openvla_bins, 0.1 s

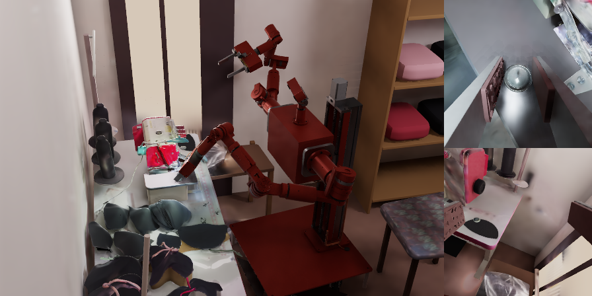R 16 -393 2741, -87 48 -8, -45 -71 54, 94. L -184 121 2343, -54 58 61, 32 -53 79, 25. Base. Head -11 31. Camera 1521, 0 -83 -55

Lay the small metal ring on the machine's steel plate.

128 128 128 128 128 128 255 128 128 128 128 128 128 104 128 128 128 128 128
